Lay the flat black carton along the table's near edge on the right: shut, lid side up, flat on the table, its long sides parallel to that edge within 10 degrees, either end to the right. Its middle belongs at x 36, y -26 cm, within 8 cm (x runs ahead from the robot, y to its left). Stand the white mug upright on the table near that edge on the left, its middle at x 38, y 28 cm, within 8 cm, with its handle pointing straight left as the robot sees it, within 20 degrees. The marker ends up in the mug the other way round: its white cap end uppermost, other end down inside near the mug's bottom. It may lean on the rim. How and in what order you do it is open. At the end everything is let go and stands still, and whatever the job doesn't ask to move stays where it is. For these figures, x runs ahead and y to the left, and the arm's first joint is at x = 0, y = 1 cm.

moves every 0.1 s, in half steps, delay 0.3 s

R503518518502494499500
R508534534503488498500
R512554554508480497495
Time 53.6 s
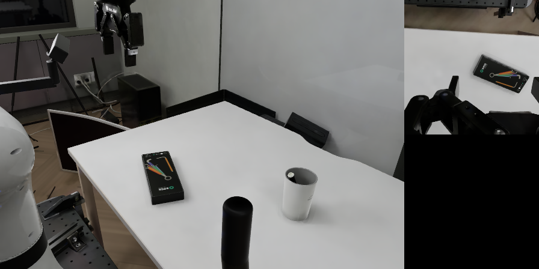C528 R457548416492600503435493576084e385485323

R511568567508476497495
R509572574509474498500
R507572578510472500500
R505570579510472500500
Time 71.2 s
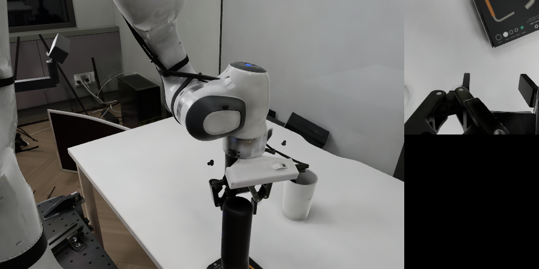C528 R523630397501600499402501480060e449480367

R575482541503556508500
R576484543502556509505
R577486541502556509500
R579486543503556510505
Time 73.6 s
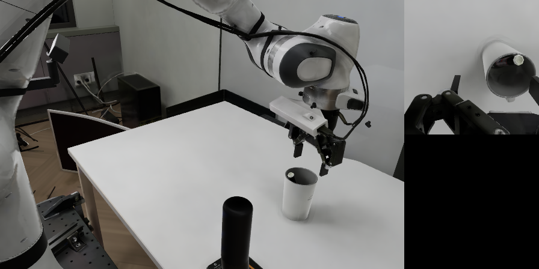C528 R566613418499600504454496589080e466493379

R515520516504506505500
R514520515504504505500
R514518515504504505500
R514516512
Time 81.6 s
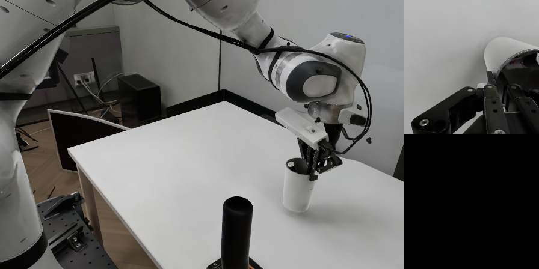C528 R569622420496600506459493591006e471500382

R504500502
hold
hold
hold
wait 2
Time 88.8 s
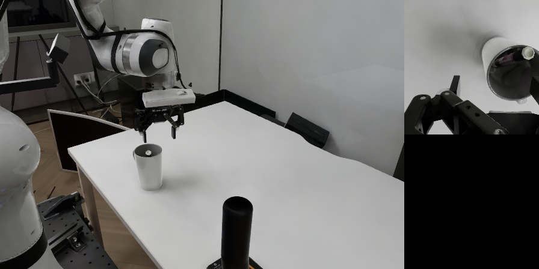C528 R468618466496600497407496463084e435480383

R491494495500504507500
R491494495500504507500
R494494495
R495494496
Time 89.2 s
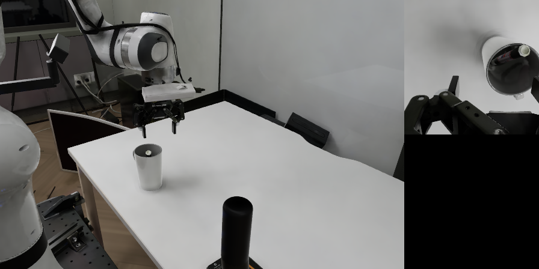C528 R468617466496600497407495463084e434479381

R496494498
R499494498
R499494498
hold
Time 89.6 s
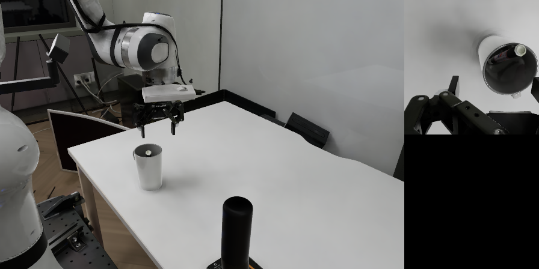C528 R467617465493600497407493465084e434479381

hold
hold
hold
hold
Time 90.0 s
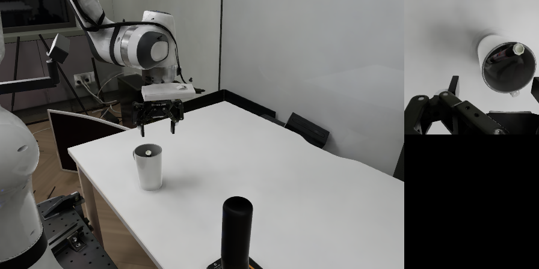C528 R467616465493600497407493465084e433479380

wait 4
R499500496493504498500
R497502492486506495500
R492502483474512492500
R493500480463518488500
R494500482458520485500
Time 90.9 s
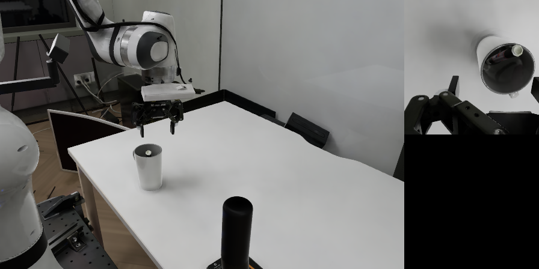C528 R466617464493600495407492465084e433479380

R496504488455522484500
R501514492454522483500
R506524495454522483500
R510538497457520483500
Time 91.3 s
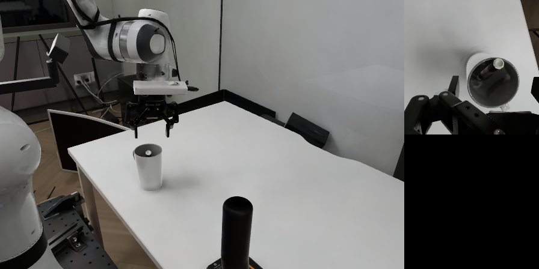C528 R462614457495597478404489475084e433479382

R516544501461518485500
R519542505469512486500
R524542512480508487500
R527540515487504487500
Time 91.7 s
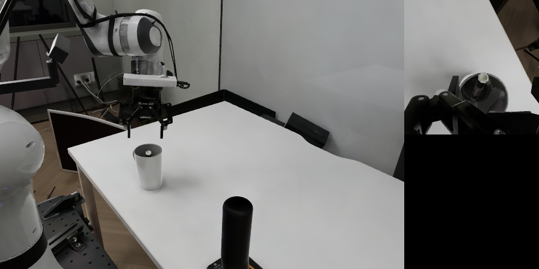C528 R459614453496592460402489486084e434481386

R528538514491502489500
R527536512493500488500
R527538512493500488500
R525538513496500488500
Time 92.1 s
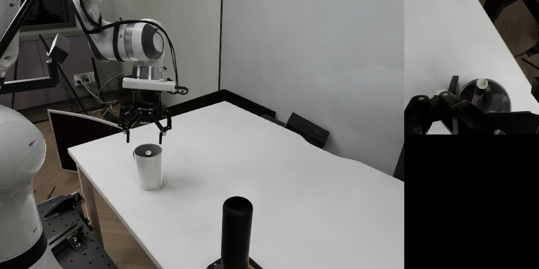C528 R458618452494588453401489490084e437485392

R525534516496500488500
R526530518496500488500
R526528518497500487500
R526526518497500487500
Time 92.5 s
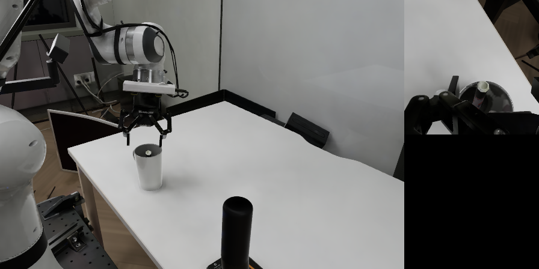C528 R458620452494588452401488491084e438486393

R526526518497500487500
R521524517497500490500
R513518513498500494500
R506512508
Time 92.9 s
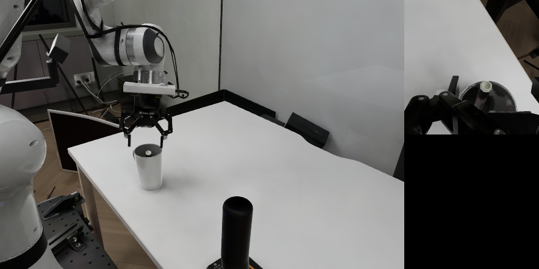C528 R460621452497588452401491491084e438486394

R504502502
R502496499
R500492497
R499492496
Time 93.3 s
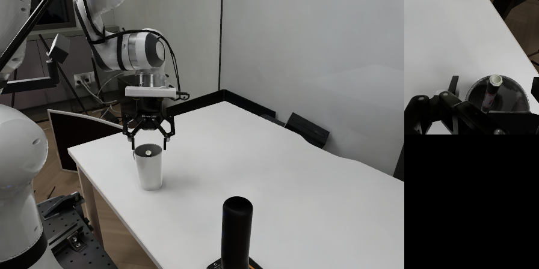C528 R462624454499587451401494491084e439489397

R499492496
R499494496
R499494496
R499494496
R499494496
R498494494
R498494494
R498496494
R497498492
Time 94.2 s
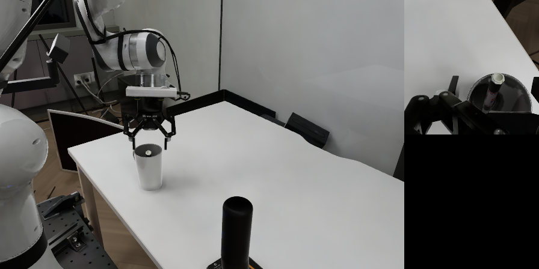C528 R462624454499587451401494491084e439489397

R497500492
R497500492
R499500496
hold
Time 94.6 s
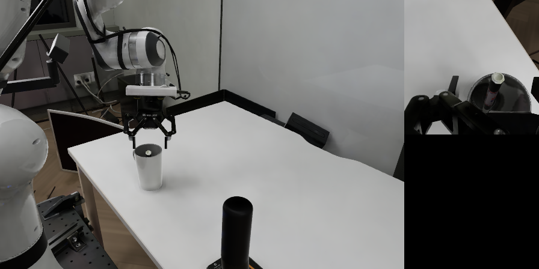C528 R462623454499587451401494491084e439488397

hold
hold
R500500500500500500460
R500500500500500500460
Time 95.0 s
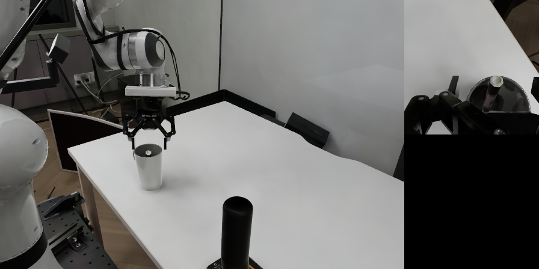C528 R462623454499587451401494491084e439488397

R500500500498500501460
R500500500498500501460
R500500500501500502460
R500500503501500502460
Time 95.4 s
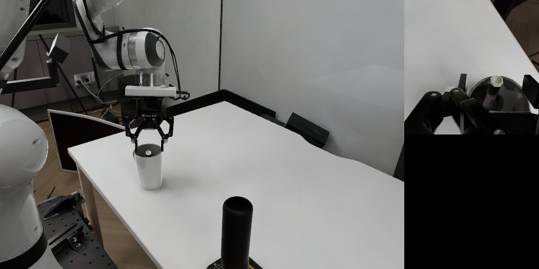C528 R462623454499587451401494491059e439488396

R500500503501500502474
R500500503501500502485
R500500503501500502485
R500500503501500502485
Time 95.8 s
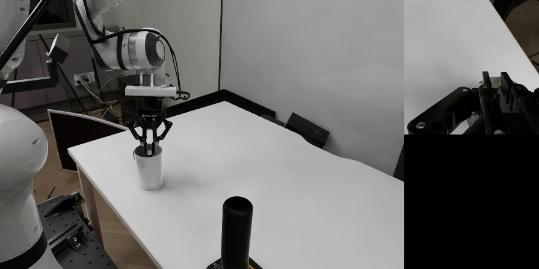C528 R462623453499587451401494491015e439488396

R500502503
R498502504
R498502504
R498502504
R502480493506496501490
R508458484511490501490
R514418466523480500490
R518386448530474500490
R517364434534470499490
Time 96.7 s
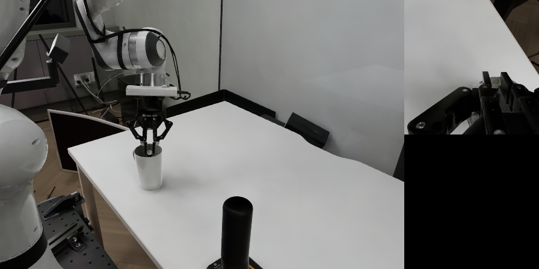C528 R463622453499588452401493489015e437486393

R514354423537468499490
R508374428533472497490
R504396436529476498490
R497440457520486500490
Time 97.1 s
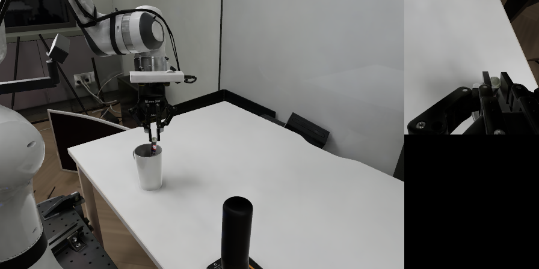C528 R468605448505594466404495472015e429478378

R494474476511494501490
R494498492507498502490
R494508502504500505490
R495508506504502505490
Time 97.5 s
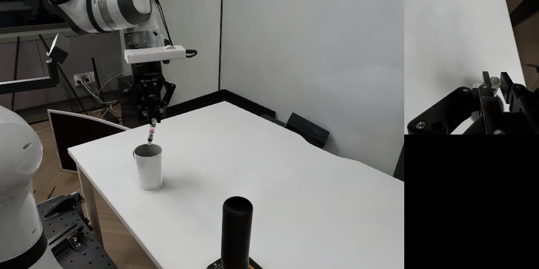C528 R469591440511597477407501462015e417472360

R496506508504502505490
R498504507
R496504505
R496504505
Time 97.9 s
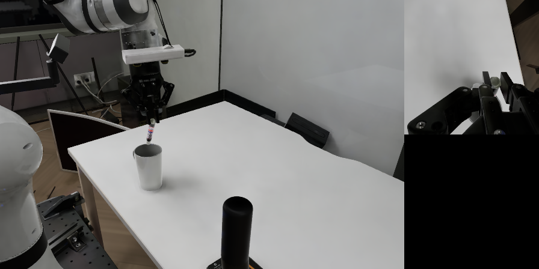C528 R469592440510597478407501462015e415472358

R495504504
R495504504
R497502502
hold
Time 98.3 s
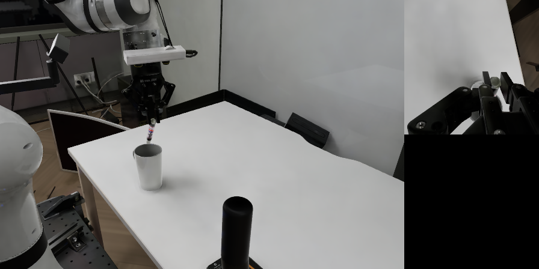C528 R469592440509597479407501463015e416472358

hold
hold
hold
hold
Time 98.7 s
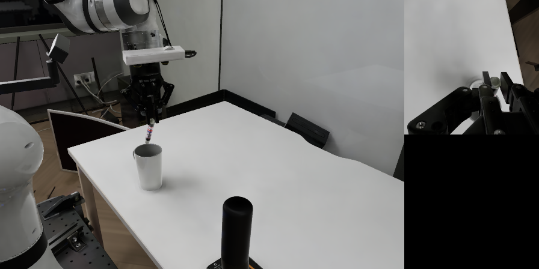C528 R468592440509597479407500462015e416472358

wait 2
R526504500505498504490
R549510498510496507490
R574516494517492512490
R590522489521490514490
R596526484522488516490
R569520485515492509490
R566524487515492509490
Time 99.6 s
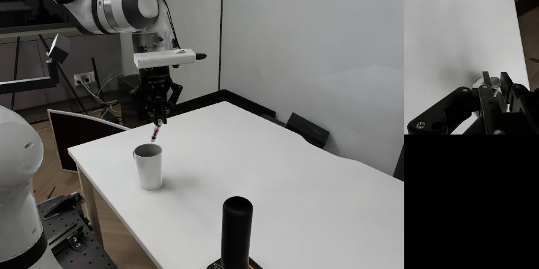C528 R475593441506599485408499460015e418472358

R565528493516490511490
R576532494520488513490
R564526491515490509490
R568532493516490511490
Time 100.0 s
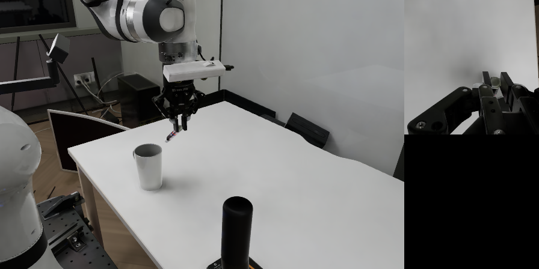C528 R488597439499600496410498456015e423473360

R570538499517490512490
R578544500520488513490
R566536500513490510490
R564546501515490509490
